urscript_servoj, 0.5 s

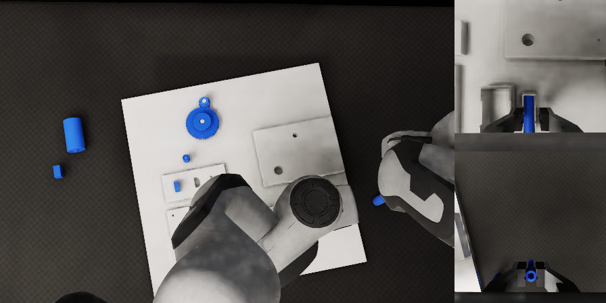R joints 0 18 -7 -138 5 156 37, 490 -322 86, 0 -1 -100, -7 -100 1, 11. L joints -35 28 -4 -133 8 162 -13, 388 -83 31, 1 0 -100, 19 -98 0, 20. Camera 276 35 1121, 21 0 -98, 0 -100 0
servoj([-0.0052, 0.3195, -0.1248, -2.4084, 0.0838, 2.7208, 0.6513]) # right
rq_move(218) # right
servoj([-0.6176, 0.4966, -0.0718, -2.3269, 0.1319, 2.8280, -0.2199]) # left
rq_move(190) # left

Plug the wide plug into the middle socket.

servoj([0.0041, 0.3112, -0.1174, -2.4231, 0.0765, 2.7278, 0.6515]) # right
rq_move(255) # right
servoj([-0.5234, 0.2854, -0.0986, -2.4655, 0.0888, 2.7486, -0.1120]) # left
